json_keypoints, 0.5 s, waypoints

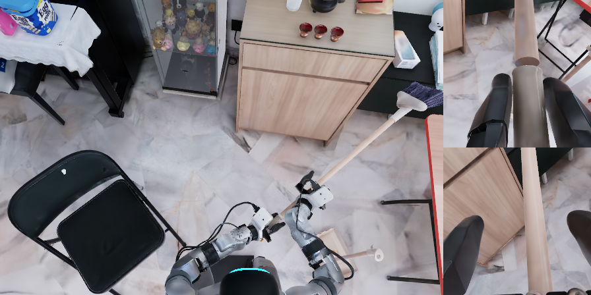R 359 -278 840, 71 -58 -40, -70 -65 -30, 68. L 246 -150 779, 38 -83 -41, -76 -53 36, 22. Camera 75 39 1869, 37 1 -93, 0 -100 -1
{"right": {"points": [273.5, -208.8, 888.8, 389.7, -249.0, 853.5, 328.1, -306.7, 827.3]}, "left": {"points": [200.1, -50.2, 828.3, 230.1, -160.7, 786.9, 262.0, -138.5, 771.7]}}

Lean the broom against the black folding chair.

{"right": {"points": [263.2, -214.1, 918.6, 379.9, -253.8, 884.0, 317.9, -312.0, 856.8]}, "left": {"points": [199.5, -50.3, 828.1, 238.4, -155.0, 783.0, 253.7, -144.3, 775.8]}}
